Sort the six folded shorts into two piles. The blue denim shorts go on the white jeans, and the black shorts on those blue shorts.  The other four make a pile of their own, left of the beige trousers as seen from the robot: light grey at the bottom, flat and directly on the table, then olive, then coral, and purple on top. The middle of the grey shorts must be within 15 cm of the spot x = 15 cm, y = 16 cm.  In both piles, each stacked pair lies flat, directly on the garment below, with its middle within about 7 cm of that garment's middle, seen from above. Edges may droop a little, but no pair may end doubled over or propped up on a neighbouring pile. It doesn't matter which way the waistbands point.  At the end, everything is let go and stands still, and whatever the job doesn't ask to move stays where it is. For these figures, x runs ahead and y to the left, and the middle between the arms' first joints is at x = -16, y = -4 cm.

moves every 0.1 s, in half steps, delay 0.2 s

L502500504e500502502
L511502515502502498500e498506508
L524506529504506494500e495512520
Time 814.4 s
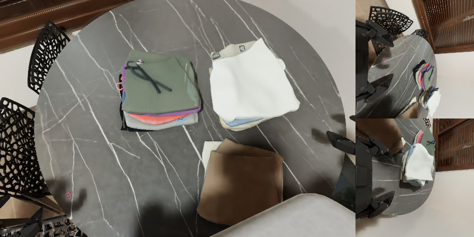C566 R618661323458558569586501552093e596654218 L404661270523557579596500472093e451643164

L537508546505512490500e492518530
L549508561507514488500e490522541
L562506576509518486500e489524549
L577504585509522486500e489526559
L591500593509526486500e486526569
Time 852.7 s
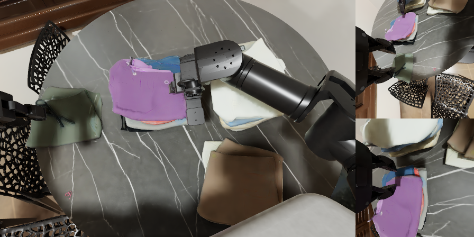C566 R506680362495592539401501485046e576604292 L407642315504596526404510476046e392586227

R502504502
R500506500
R500510500
R500512500
R502514498
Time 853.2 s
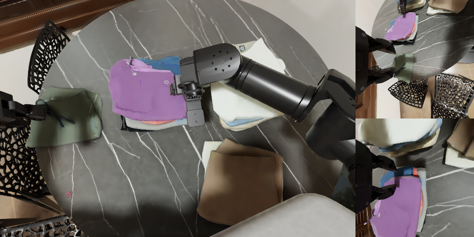C566 R506682362495592539401502485046e576603292 L407642315504596526404510476046e392586227

R502510496
R500510496
R500512498
R500514498
R500514498
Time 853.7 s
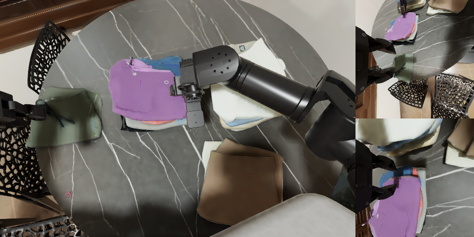C566 R506684362495592539401502484046e576604292 L407642315504596526404510476046e392586227

R500510498
R500500500
hold
hold
hold
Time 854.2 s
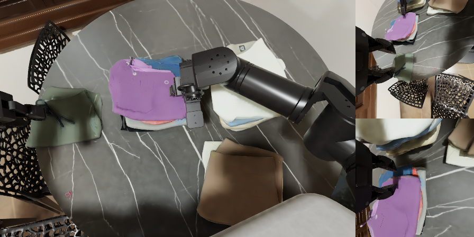C566 R506685362495592539401502485046e575604291 L407642315504596526404510476046e392586227

hold
R500500500500500500460
R500500500500500500460
R500500500500500500463
R502500500500500500481
R502500500500500500490
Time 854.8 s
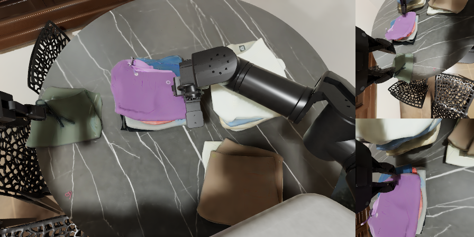C566 R506685362495592539401501485014e575604292 L407642315504596526404510476046e392586227

R502500500500500500490
R500500500500500500490
R500504502
R500506504
R500506502
R500500500
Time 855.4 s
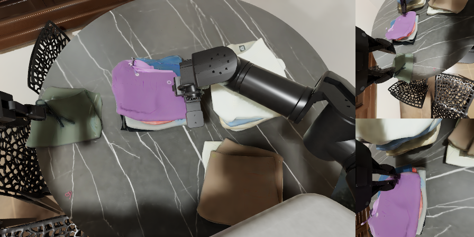C566 R506685362495592539401501485010e575604292 L407642315504596526404510476046e392586227

hold
hold
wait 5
R500498500e502498500
R500488498500498502490e510492503
R500474496502494502490e522484505
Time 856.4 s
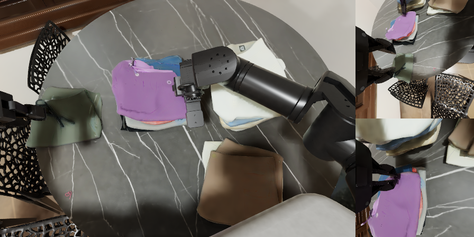C566 R506685362495592539401501485010e576604292 L407642315504596526404510476046e392586227

R500460492504492504490e536474508
R501452482504490504490e546466509
R506448470502488504490e554460507
R513448457500486504490e562454504
R523450443498486504490e570450500
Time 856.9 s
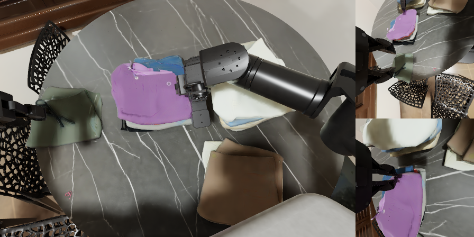C566 R507677359491591540402499479010e583598293 L407642315504596526404510476046e392586227

R532456426494488504490e574446494
R540464406490488501490e577444486
R544472390486488501490e577446480
R551476377482490501490e578448474
R556480365480492501490e578450467
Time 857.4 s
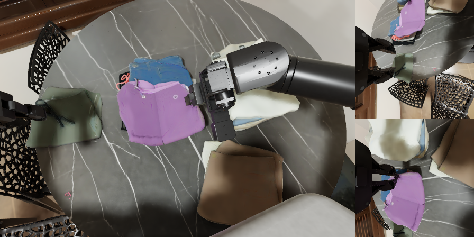C566 R515667341484593532405494470010e601586291 L407642315504596526404510476046e392586227

R554482357478494501490e574454462
R553484353476496503490e569462458
R549484355476498503490e565468456
R544482362478498503491e557474455
R536482370478498503491e548478459
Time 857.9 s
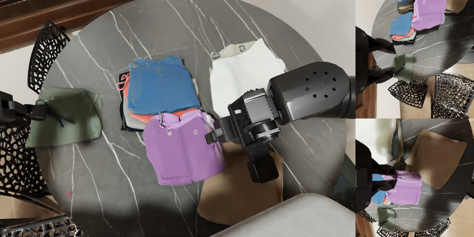C566 R527664309481597514406487468010e618576283 L407642315504596526404510476046e392586227

R529482383480498503491e540484462
R522484403484498501491e532490470
R514486429490500501491e523494477
R508492460494500502491e515496485
R505496484e506498494
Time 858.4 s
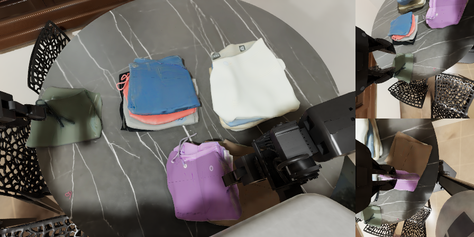C566 R535659276479598495407478471009e630572273 L407642315504596526404510476046e392586227

hold
hold
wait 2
R510504503
R520510503502500498491
R526514506
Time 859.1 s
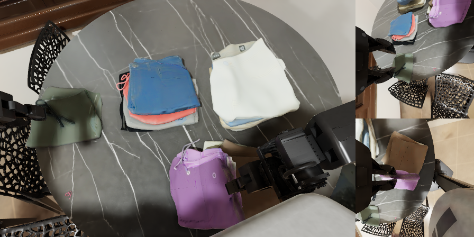C566 R537659272479597493407477471009e632571271 L407642315504596526404510476046e392586227

R526514506502500498491
R528516506502500498491
R528516506
R528516504502502498491
R516510503
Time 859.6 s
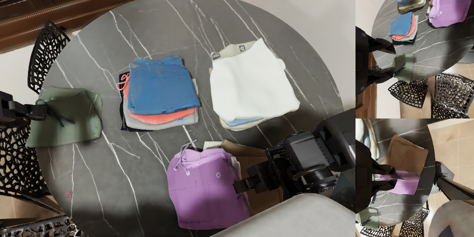C566 R542661273480598495407479470009e636573268 L407642315504596526404510476046e392586227

R516510501
R524514501502500498491
R528516504
R526516504502500498491
R528516504
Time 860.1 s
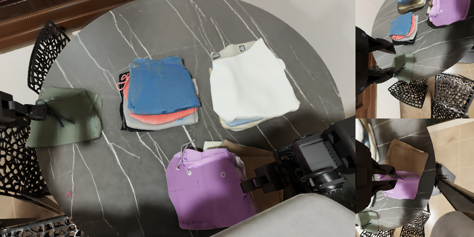C566 R548665274481598497407481470009e640575263 L407642315504596526404510476046e392586227

R528516504502502498491
R528516504
R518510501
R518512503502500498491
R522514505
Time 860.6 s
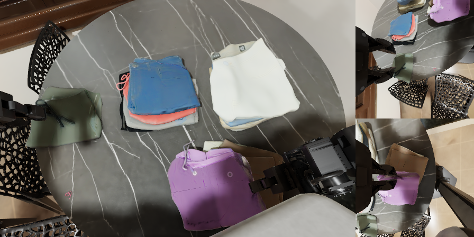C566 R555668275482598499406482470009e643577257 L407642315504596526404510476046e392586227

R526516504
R528516504502502498491
R528516504
R528516502502500498491
R528516504
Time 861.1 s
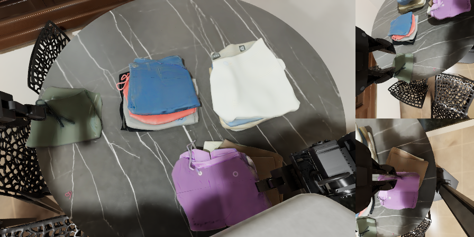C566 R560671276483599501406484469009e646579253 L407642315504596526404510476046e392586227

R518512503
R518512503500502498491
R524514503502502496491
R528516504
R528516504502500498492
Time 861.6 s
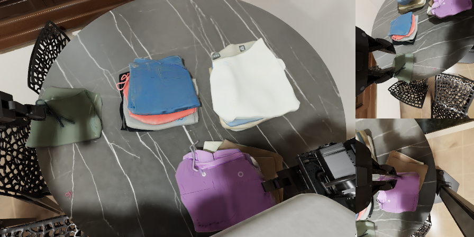C566 R565674277484599502406485469009e648581249 L407642315504596526404510476046e392586227

R528516504
R530516504502502498492
R530516504
R518512501
R518512503502500498492
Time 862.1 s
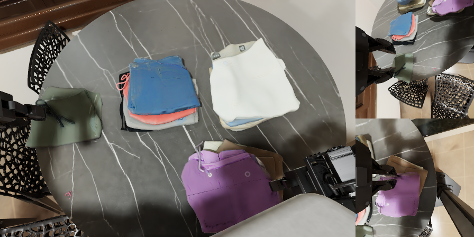C566 R572677278485599504406487469009e649582244 L407642315504596526404510476046e392586227

R524514503
R530516504502502498492
R530516504
R530516504502502496492
R530516504
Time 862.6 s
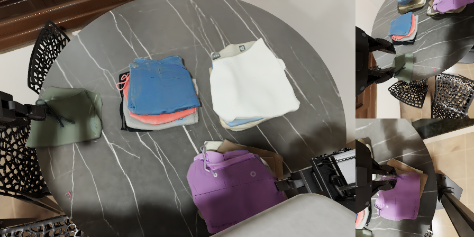C566 R577680279486599506406489469009e651584239 L407642315504596526404510476046e392586227

R528516502
R520512501
R520512503502500498492
R524514503
R530516502502502498492
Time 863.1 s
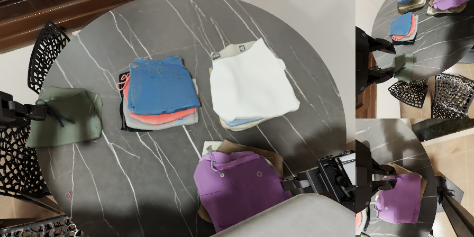C566 R583683280487599508405490469009e652585236 L407642315504596526404510476046e392586227

R530516504
R530516502502500496492
R530516504
R528516502
R520512501502502498492
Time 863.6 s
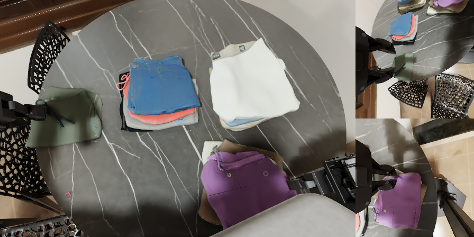C566 R589686281489599510405492469008e652586232 L407642315504596526404510476046e392586227

R512504501502502498520
R504498498500500500520
R502492500500500500535
R502488502500502500525
R476452507500500498516
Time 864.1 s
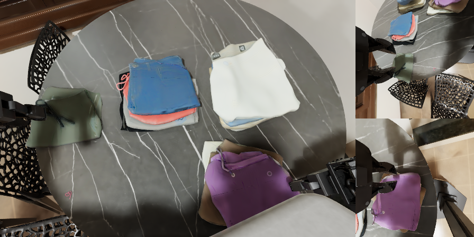C566 R592688281489599511405493469025e653586230 L407642315504596526404510476046e392586227

R449420511500500498506
R435404518
R439406516
R439404516
R437404516
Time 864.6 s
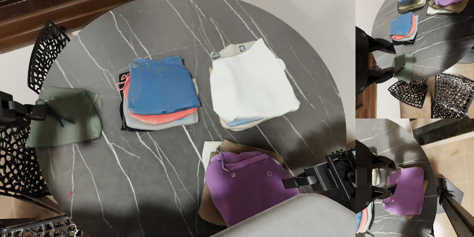C566 R583672282490599509405493470045e652584235 L407642315504596526404510476046e392586227

R463442514
R490482507
hold
hold
L502500504e500500502
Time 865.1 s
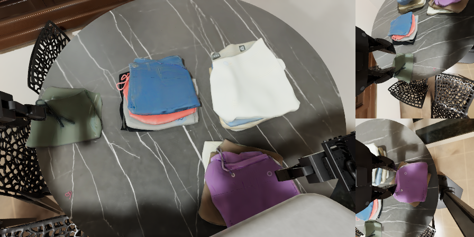C566 R573658284490599510405493469045e650580242 L407642315504596526404510476046e392586227

L505504512502498500500e502504506
L510510529502492500500e505508516
L520516541502488500500e508512527
L525522552500486500500e514518535
L531528558500482500500e518522541
L536532566502478500500e521526545
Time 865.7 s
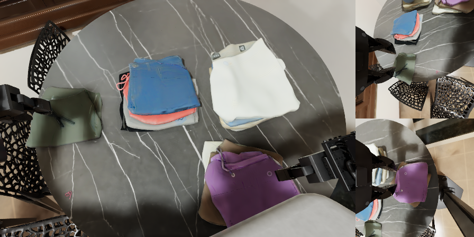C566 R573658284490599510405494469045e650580242 L409644321501596528406510469046e393588230

L542536569502476498500e525530548
L550538569500476498500e531532552
L554542567500472498500e535536554
L562546566500470496500e541540552
L569550560498468494500e545542553
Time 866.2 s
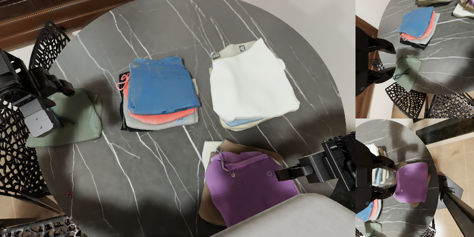C566 R573658284490599510405494469045e650580242 L417652338495596529415511449046e399595241

L573548554498468494500e551544551
L578550545498466494500e553544547
L584552537496466492500e558546543
L587552527495466490500e562546540
L589550519495466488500e562546536
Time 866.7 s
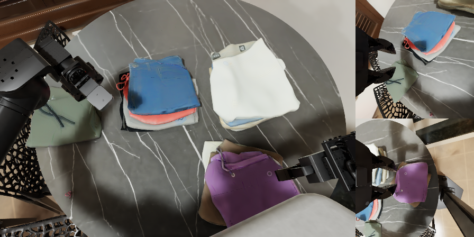C566 R573658284490599510405494469045e650580242 L433664352491596526436514425046e411605253

L590546509495466488500e562544530
L592544501495468488500e565542526
L593542493493470488500e563538522
L589538487493470488500e563534518
L585534485493472488500e559530513
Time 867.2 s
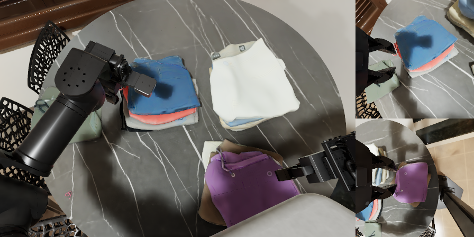C566 R573658284490599510405494469045e650580242 L453675355493598519463515408046e426615261

L579530483493476488500e555526511
L571524482493478490500e550522509
L561520482494482492500e542518506
L551516483494486492500e534516504
L539512484494490494500e526512502
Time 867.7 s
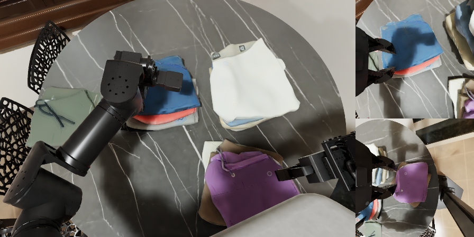C566 R573658284490599510405494469045e650580242 L471683351498599512487512402046e439622264

L525506491498494496500e516506501
L510502497e506502500
L504500500
hold
hold
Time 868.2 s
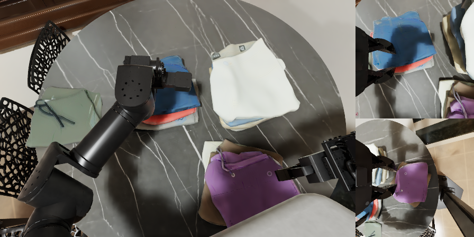C566 R573658284490599510405494469045e650580242 L478685349501599510494510401046e443624264

hold
hold
hold
hold
hold
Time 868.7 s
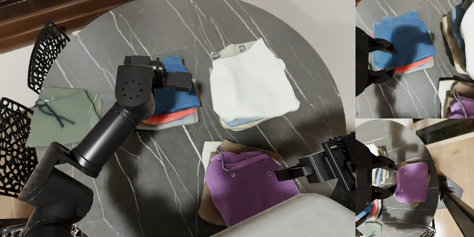C566 R573658284490599510405494469045e650580242 L478685349501599510494510401046e443624264

hold
hold
L500500496500498500500
L500500494
L500500492498496500500
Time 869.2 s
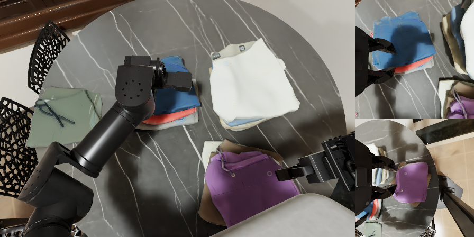C566 R573658284490599510405494469045e650580242 L478685349501599510494510401046e443624264

L499502488e486488503
L499502490498496500500e484486505
L492500494
L496502492500496502500
L497502490
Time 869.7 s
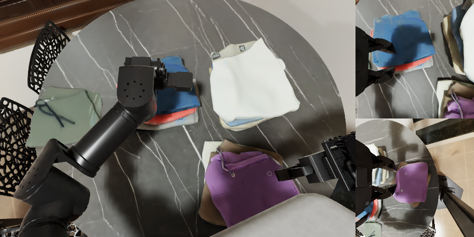C566 R573658284490599510405494469045e650580242 L478685347501600509498509400046e442623265

L499504488500496500500e484488501
L497504490e482484503
L492502494
L496506496
L496510496
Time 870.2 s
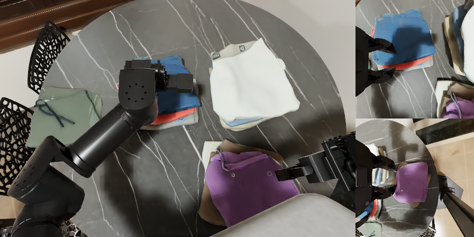C566 R573658284490599510405494469045e650580242 L478685346501599510501510401046e439621265

L496512494
L496512494e494488506
L496512496e492486508
L492506500
L496508498
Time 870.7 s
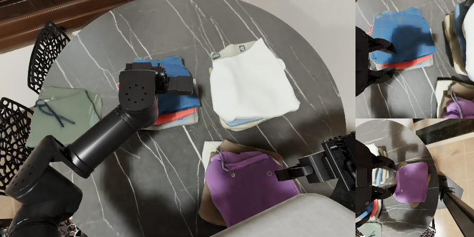C566 R573658284490599510405494469045e650580242 L478687345501599510501510401046e439621265

L496510498
L496512498
L500500500
L500500500500500500500
hold
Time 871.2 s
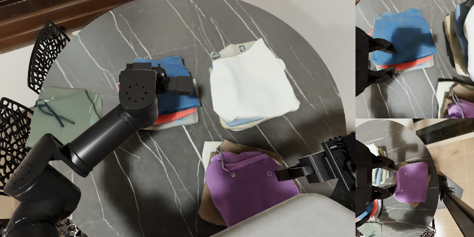C566 R573658284490599510405494469045e650580242 L478687346501599511500511401046e438620266

hold
L498502498
L498500498500500500460
L498502498500500500460
L498504498498500500463
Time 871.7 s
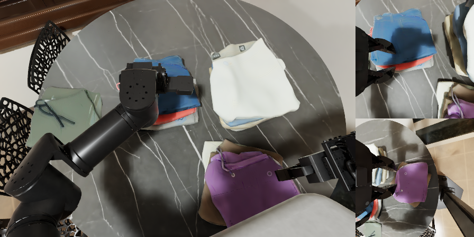C566 R573658284490599510405494469045e650580242 L478687346501599511500511401042e438620266

L496506500500500500481
L496506500500500502491
L496504498500500502491
L496504498500500502491
L496504498
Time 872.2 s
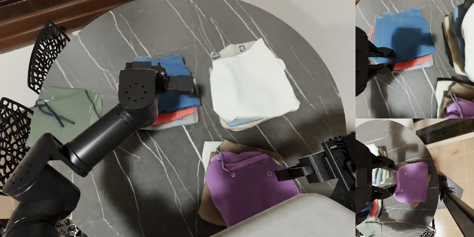C566 R573658284490599510405494469045e650580242 L479686346501599511500511401010e438619266

L496504498
L496504498
L500500500
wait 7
L477482487500512498491
L453462475500524498491
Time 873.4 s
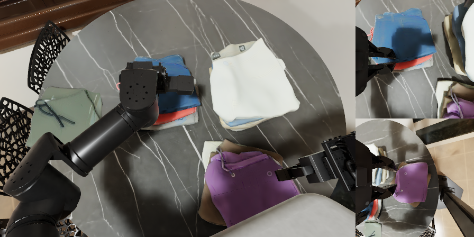C566 R573658284490599510405494469045e650580242 L479686346501599511500511401010e437619265

L451472473500522500491
L463492482500514500491
L475502483500514500492e461484484
L473502482500514500492e459480484
L479500487498510500492
